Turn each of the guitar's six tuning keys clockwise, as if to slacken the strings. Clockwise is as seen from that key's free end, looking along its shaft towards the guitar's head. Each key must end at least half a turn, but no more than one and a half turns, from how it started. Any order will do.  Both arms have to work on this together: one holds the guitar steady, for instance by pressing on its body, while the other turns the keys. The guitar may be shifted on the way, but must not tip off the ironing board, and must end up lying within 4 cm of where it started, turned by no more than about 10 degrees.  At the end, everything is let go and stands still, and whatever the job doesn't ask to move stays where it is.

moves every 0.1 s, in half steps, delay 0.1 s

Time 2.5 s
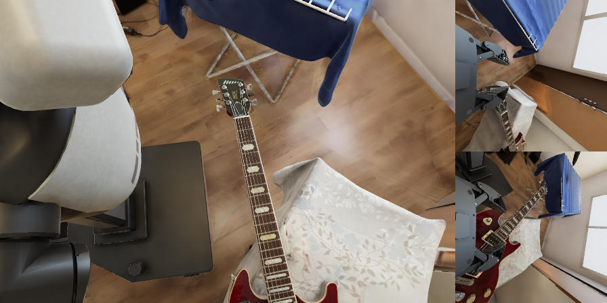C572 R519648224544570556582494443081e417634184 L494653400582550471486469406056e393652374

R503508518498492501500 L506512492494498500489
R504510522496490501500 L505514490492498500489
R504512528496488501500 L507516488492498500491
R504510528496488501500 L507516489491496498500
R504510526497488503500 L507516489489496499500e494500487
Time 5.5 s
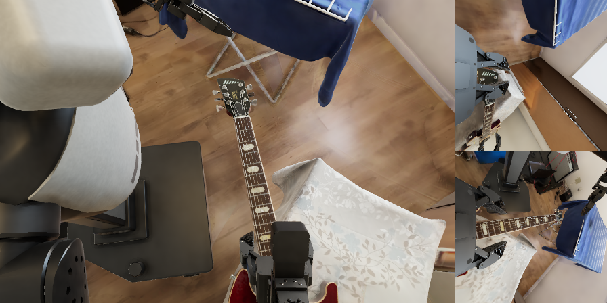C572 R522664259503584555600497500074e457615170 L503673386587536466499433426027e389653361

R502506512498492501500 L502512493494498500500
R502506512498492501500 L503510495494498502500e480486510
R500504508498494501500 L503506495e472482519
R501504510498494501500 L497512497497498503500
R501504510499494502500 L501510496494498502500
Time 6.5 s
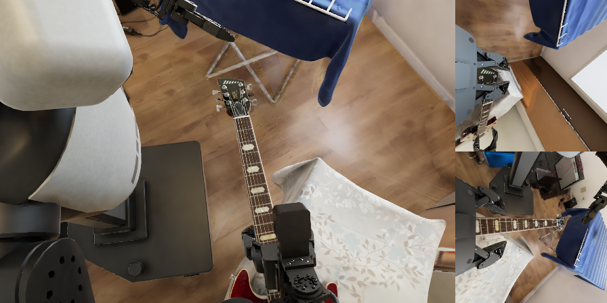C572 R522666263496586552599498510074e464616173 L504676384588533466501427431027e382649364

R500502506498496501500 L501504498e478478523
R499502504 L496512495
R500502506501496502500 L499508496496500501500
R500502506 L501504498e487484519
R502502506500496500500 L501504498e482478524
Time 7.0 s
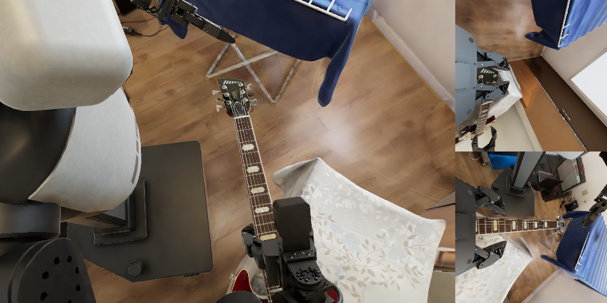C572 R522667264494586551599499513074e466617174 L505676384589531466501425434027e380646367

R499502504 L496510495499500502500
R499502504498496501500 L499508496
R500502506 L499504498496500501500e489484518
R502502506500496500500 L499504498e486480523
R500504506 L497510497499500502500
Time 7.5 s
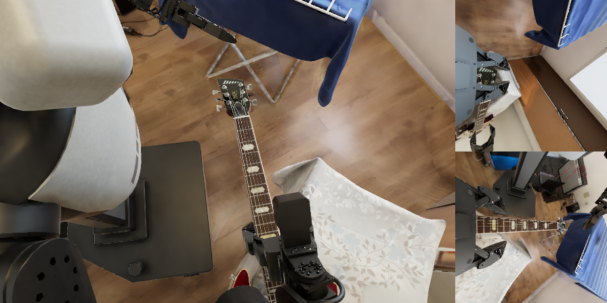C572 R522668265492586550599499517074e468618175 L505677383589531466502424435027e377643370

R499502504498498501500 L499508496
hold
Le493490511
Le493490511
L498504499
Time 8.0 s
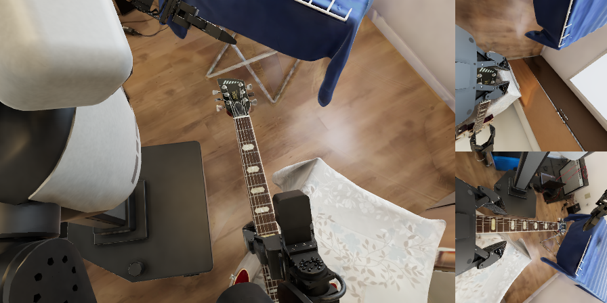C572 R522668265492587549598500517074e469618176 L505678383589532466502424435027e376641372

hold
hold
hold
R497510505500500500494
R492520509500500500494
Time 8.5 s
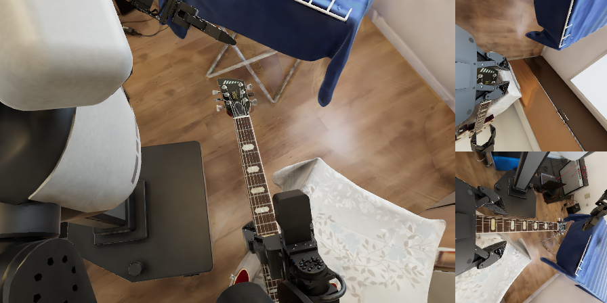C572 R522668266492587549598500518073e469619176 L505678383588532466502424435027e376641372

R489526512
R488524510
R490522509
R493516506
R493514506502502501500
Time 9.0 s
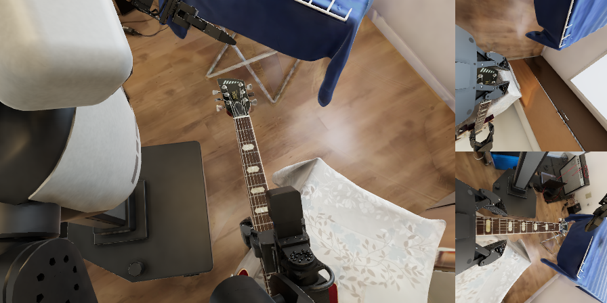C572 R520673268491587549598500518068e468621177 L505678383588532466502424435027e375641373

R496514507
R496516507
R498514507
R497514505
R497514505
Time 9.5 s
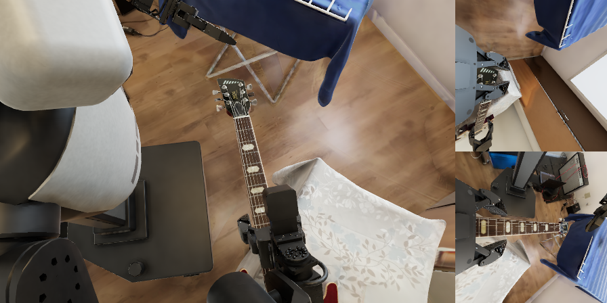C572 R519676270492586550599500517068e467622177 L505678383588532466502424435027e375641373

R499512504
R499512504
R499510504
R501506502
R500506500
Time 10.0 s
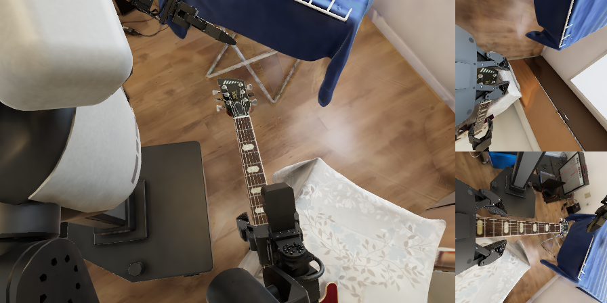C572 R518678271491586550599500517068e467624178 L505678383588532466502424435027e375641373

R501508502
R499508502
R501508502
R501508502
R501506502
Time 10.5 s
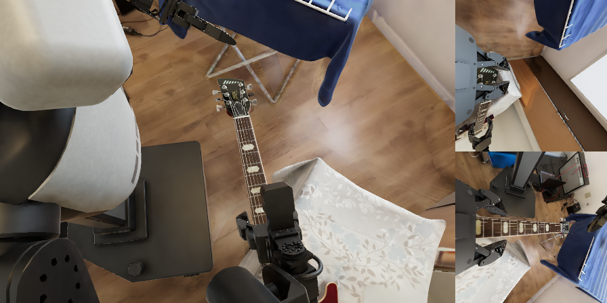C572 R518680272491586550599500517068e467624179 L505678383588532466502424435027e375641373

R501506502
R501506502
R501506502
R501506502
R501508502
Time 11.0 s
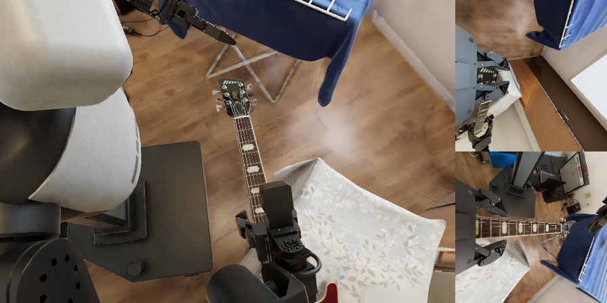C572 R518681272491586550599500517068e467625179 L505678383588532466502424435027e375641373

R502508501
R500506500
R500504500
R500504500500502500460
R500502500500502500460
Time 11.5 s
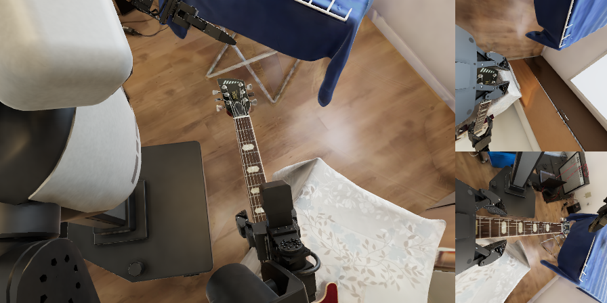C572 R518682273492586550599500516061e467625179 L505678383588532466502424435027e375641373

R500502500500500500460
R500500500500500500460
R500500500500500500460
R500500500500500500460
hold
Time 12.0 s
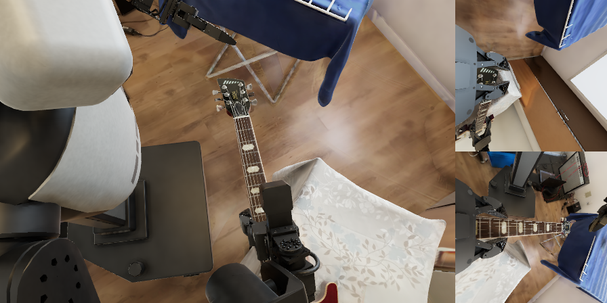C572 R518682273492586550599500516051e468626179 L505678383588532466502424435027e375641373

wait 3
R504500501
R509500502500502500490
R516498504499504498490 L500512500496498499500
R522498504499506498490 L499524498493496498500e493492506
R520498503 L499520498e491486511
R517498501 L495522491494500500500
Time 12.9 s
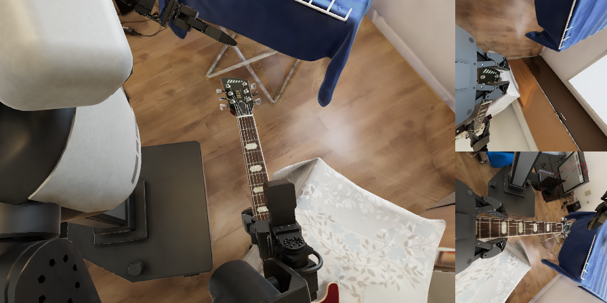C572 R520682273492586550599501514051e469627181 L505681383589530467503422438027e375640373

R519498501499504498490 L498524492493498498500
R521498500499506498490 L498530492493496498500
R521498500 L502524491493496496500e496496501
R521498500 L501522489493496496500e495494504
R520498498501504498490 L495528483491498498500
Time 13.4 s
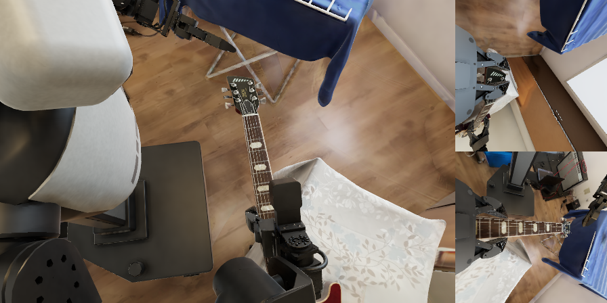C572 R522682274492586550599501513051e470627182 L505687382591526468503418442027e374640372

R522496498501506496490 L495528483491496498500
R522496498499506496490 L497526484491496497500
R522498498 L500516487493498496500e498496507
R522496498 L500516487495496497500e495492510
R522496498499504498490 L496520478493496498500
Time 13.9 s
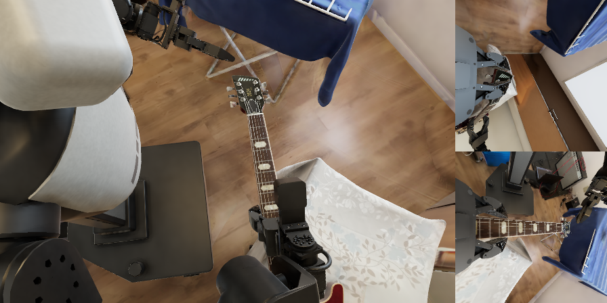C572 R524682274494586550599501511051e471628183 L505692379593521470502415447027e374640370

R522496498499506496490 L494524473491496498500
R522496498499506496490 L497522476491496497500
R520496498 L502514485493498496500e501496510
R522496498 L503512482493496498500e498494515
R522496498501504498490 L499514475493498498500
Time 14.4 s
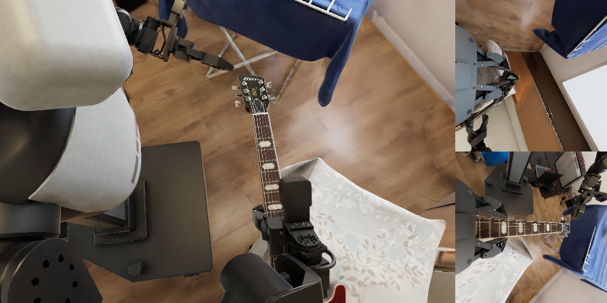C572 R526682274495586550600501508051e472629184 L504696375595517472502412453027e374641369

R522496498 L498516471493498498500
R522496496499504496490 L501512481495496497500
R520496496499504496490 L503506482493496496500e500498508
R518496497 L502504487e500494521
R520496496 L499508482
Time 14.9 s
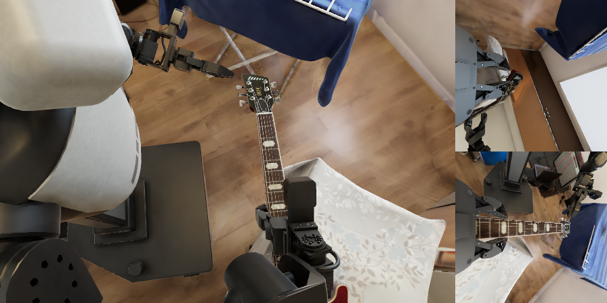C572 R528682274495586550600502507051e472629184 L504699370596513474502409458027e374641369

R522496496499506496490 L501506483496500499500
R522496496499506496490 L502504485
R520496496 L505502488497498497500e503500510
R520496496 L505500490497498497500e502498514
R520496496 L502504485
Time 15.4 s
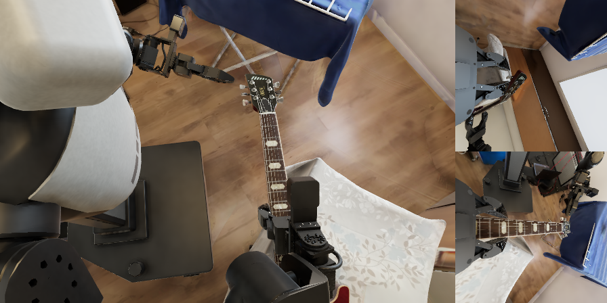C572 R529682275496586550600502505051e473629185 L505701367596512475501408461027e374641370

R520494496 L500502487498500499500
R518494497 L503500491497498497500
R518496497 L504500493e503500512
R517496495 L504500493e503496518
R515494495499504496490 L502500491498500501500
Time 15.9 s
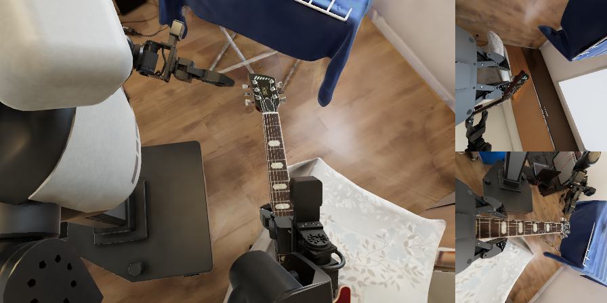C572 R530682275496586550600502505051e474629185 L505701365597510476500407462027e374641371

R515494495 L500502492
R515494495 L502500493
R515494495 L502498493
R516496497 L503498495498500499500e505500509
R516496497 L505498494e505500511
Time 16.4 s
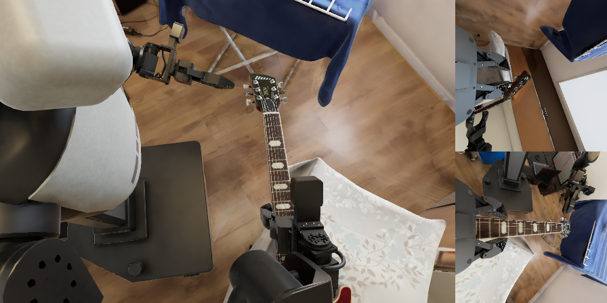C572 R531682275497586550600502504051e474629186 L505701364597511477501407464027e375640371

R513494496 L504500493
R512494497 L504500493499500498500
R512496497 L503500495
R513496496 L503498495497498497500
R513494496 L505498494
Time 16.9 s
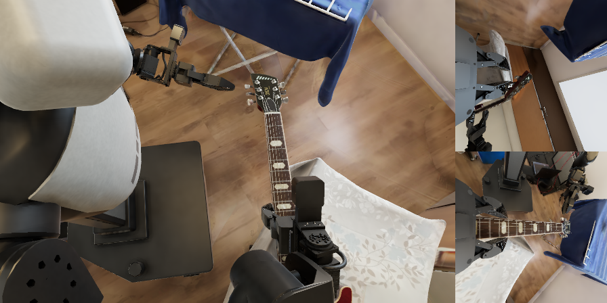C572 R531682275497586550600501504051e474629186 L505702363597510477501406465027e375641372

R513494496 L505498494e505500511
R512496497 L503496497e504498513
R512496497 L501498496
R512494497
R512494497
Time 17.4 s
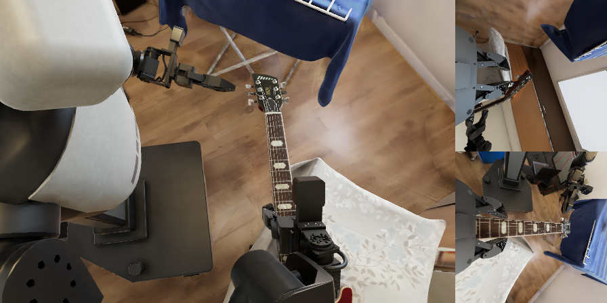C572 R531682275497586550600501504051e474629186 L505702362597509477500406466027e376641372

R512496497
R510496497
R510494497
R510494497
R506498498 L499498504487494498500
R500500500500500500490 L494498508476486497500
L502502506472484496500
L511502501472484496500
L519500501472484496500
L518500499472486496500e515514494
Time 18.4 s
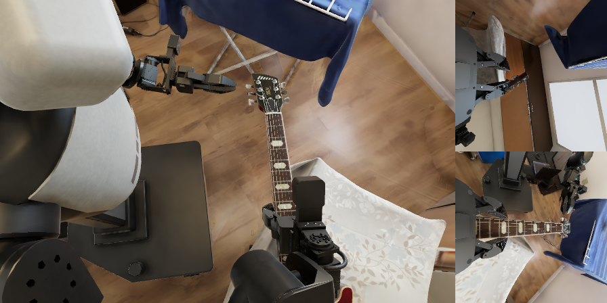C572 R531682275497586550600501504051e474629186 L507702364599502489501401489027e376644367

L518500499472486498500e513512500
L517502495472486498500
L518500497471486500500
L518500499471486500500e510510491
L521496500485492498500e514508511
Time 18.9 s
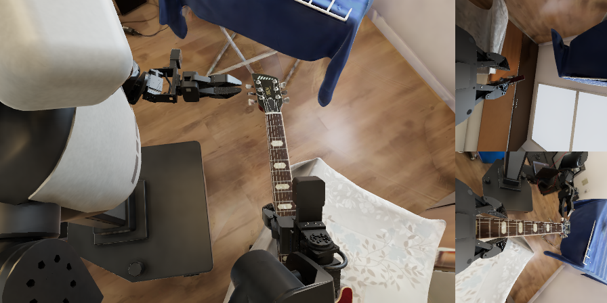C572 R531682275497586550600501504051e474629186 L511702365600500504500401516027e379647364

L524496495
L521496500
L517502501
L509502502498498501473e510502518
L502502501498498501473e505500517
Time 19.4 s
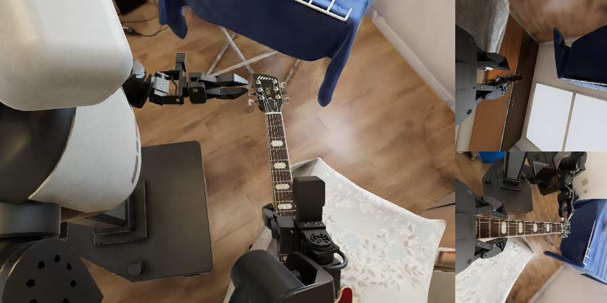C572 R531682275497586550600501504051e474629186 L515702365600500505499402518019e382648366

L500498494500502500482
L500500494500502500495
L500500494500502500495
L500500494500502500495
L500502494547502503495
L501502496595500503495
L500502494606498504495
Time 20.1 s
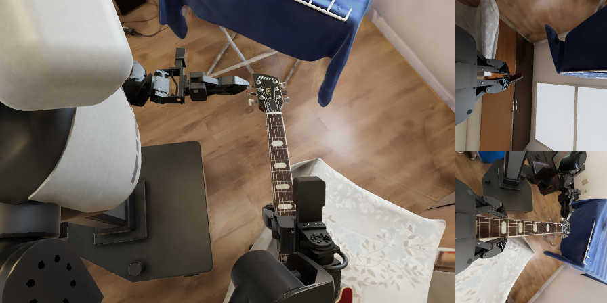C572 R532682274497586550600501504051e474629186 L515701365600499504500402481006e383649367

L500504494604498507495
L498506494604498507495
L499508496606500504495
L498510499606500504495e522512510
L498512501606500506495e516506518
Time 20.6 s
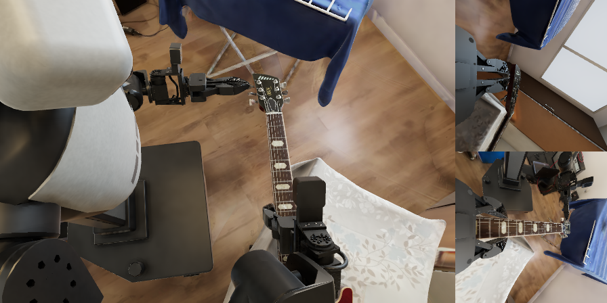C572 R532682274497586550600501504051e474629186 L516700364600498504503465406006e385651364

L498512501609500507495
L497512503611498507495
L495512506615498508495
L496512507617498507495e481484514
L495510510619496506495e480482518
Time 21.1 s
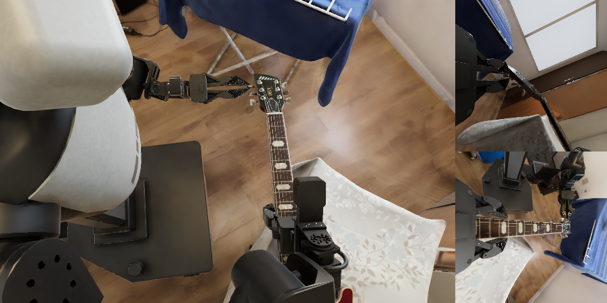C572 R532682274497586550600501504051e474629186 L516700362600497503504561421006e385651365

L495510510613496508495
L493508512607496508495
L494506514606496506495
L494506514608494505495e503500503
L496504516607494504495e511506509
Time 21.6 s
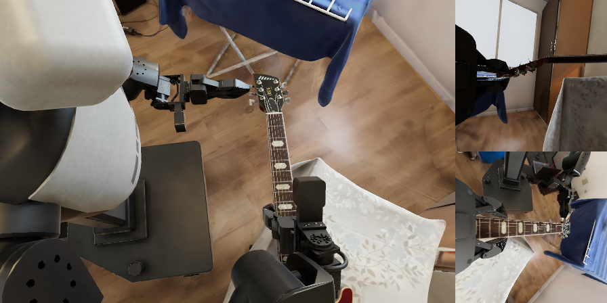C572 R531682274497586550600501504051e474629186 L515701362600499502500599513006e383649365

L500502513561498503519
L502500512515498500519
L501500510502498499516
L502500506500498500507
L502500506
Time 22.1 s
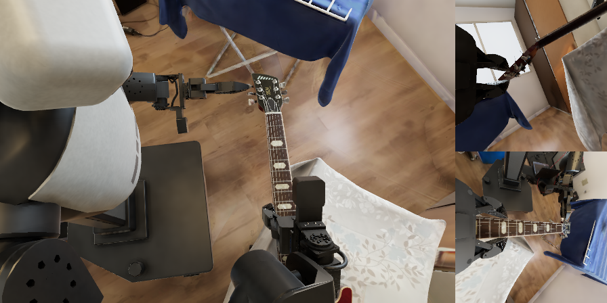C572 R531682275497586550600501504051e474629186 L515702363600499503499592539024e384649366

L502500506
L501500504
hold
L492500500484500501500
L484500501470500498500
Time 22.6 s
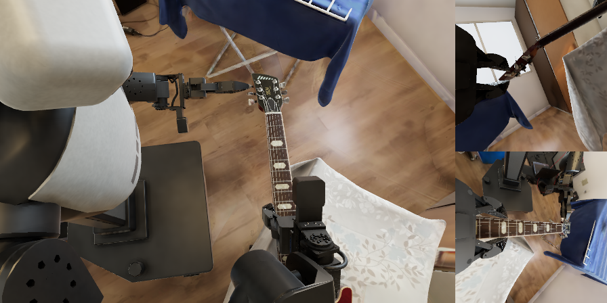C572 R531682275497586550600501504051e474629186 L515702364600500504499594534024e383649367

L484500501479502498500
L485502500475502499500e494490523
L485498500466500500500e493488525
L489498493437502498500
L494500493409502496500
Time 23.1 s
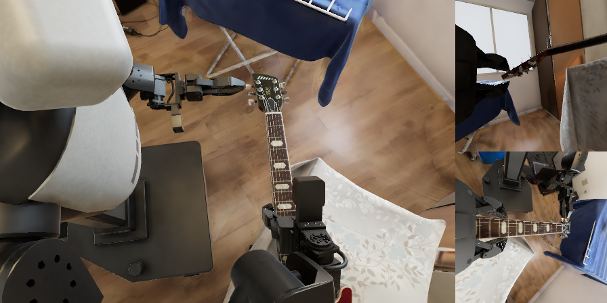C572 R531682275497586550600501504051e474629186 L512702363600500504500600497024e382647371

L499496502405502495500
L499498504405500495500
L500500506405500495500
L499502504405502497500
L499504502405502497500
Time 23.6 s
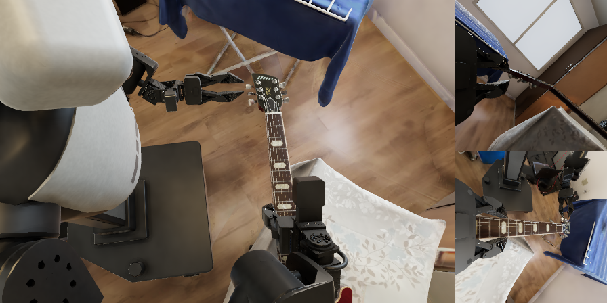C572 R531682275497586550600501504051e474629186 L512701364600499504504557418024e385647375

L499504496405502497500
L498508494405502497500
L498506494405502497500
L497506490403502497500
L497504488403504496500e496500493
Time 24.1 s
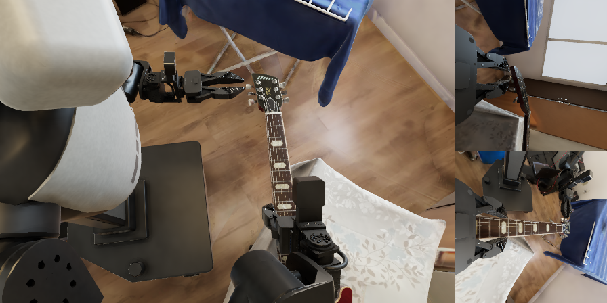C572 R531682275497586550600501504051e474629186 L512702365600500506505470405024e388649376

L498500486400504494500e488494493
L497498490398500495500
L497496488398502495500
L497494490401502496500
L499490490439502497500
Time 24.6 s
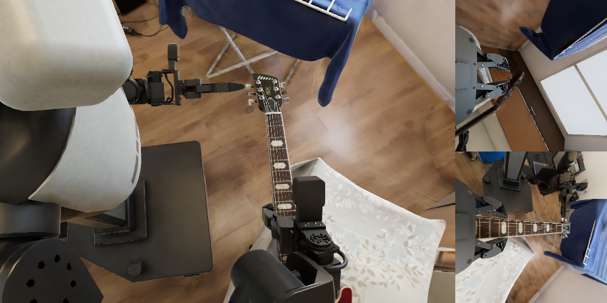C572 R531682275497586550600501504051e474629186 L512703364600500505502405468024e386648376

L500488487476502497500e488494493
L499494490487500500500e490498486
L498498492488498502500
L498498492488500502500
L497498490490500501500
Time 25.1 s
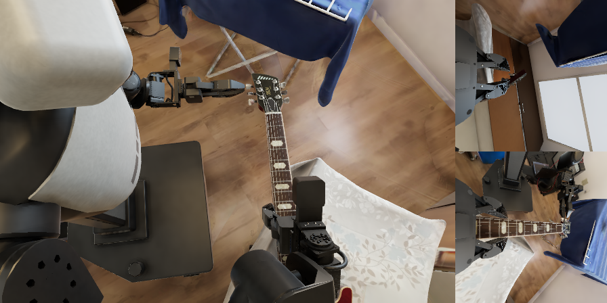C572 R531682275497586550600501504051e474629186 L512700361600500504500401484024e384646376

L498498492492500500500
L498500494494500500500
L498500494494502500500
L498500492492500500500
L498498494494500500500
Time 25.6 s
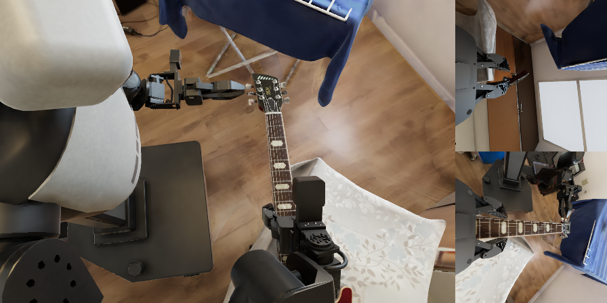C572 R531682275497586550600501504051e474629186 L512700360600500504500401490024e384646376

L498498494494500500500
L498500494494500500500
L498500494494500500500
L498500494492500500500
L498498494492500500500
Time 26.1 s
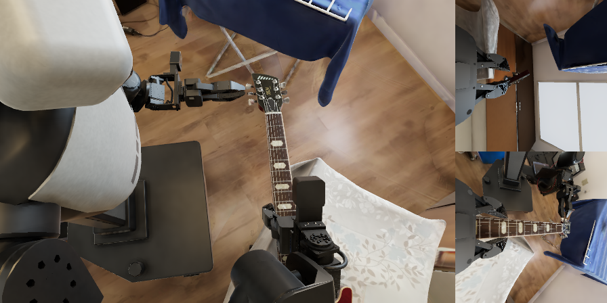C572 R531682275497586550600501504051e474629186 L512699359600499504499400496024e384646376

L498498494
L498498494494500500500
L498500492492502500500
L498500492494502500500
L497500497496500501500
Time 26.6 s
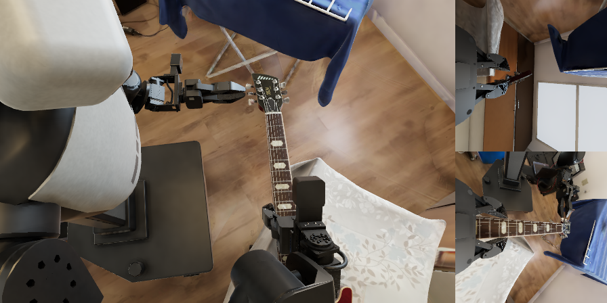C572 R531682275497586550600501504051e474629186 L513699357600499504499400501024e383646376

L497500497
hold
hold
L498504499
L498504499
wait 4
L501498496481500499500
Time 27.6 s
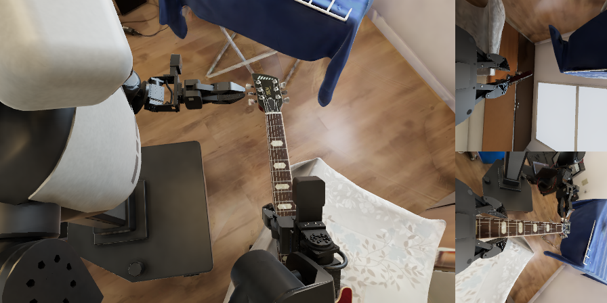C572 R531682275497586550600501504051e474629186 L512699357600500504500400502024e383646376

L501496489466500498500
L510492493478502496500
L521496500
L523496506
L518498505
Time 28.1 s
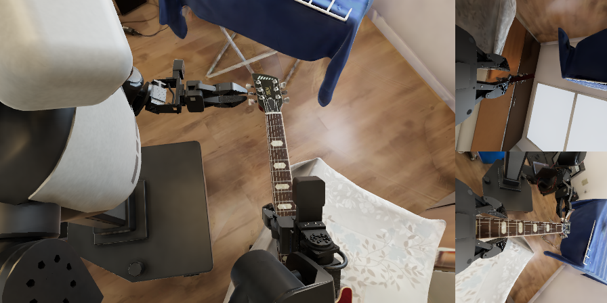C572 R531682275497586550600501504051e474629186 L515698355600499503499402518024e384647376

L511500503502500499476
L505500503502500499476
L502502501501500502484
L500502500501500502483
L500502500500500500483
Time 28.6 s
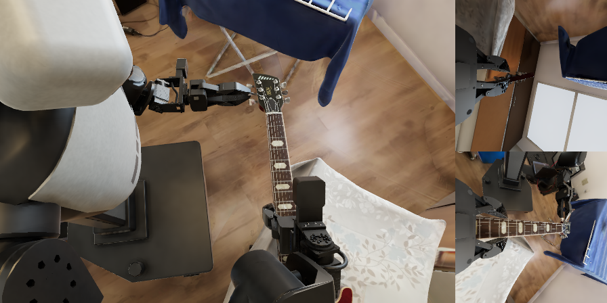C572 R532682274497586550600501504051e474629186 L516698356600499504499402517018e385648375

L500502500549500502490
L500502500595498503490
L500502500606498504490e507516467
L500504500606498504490e507516469
L499504502607498504490
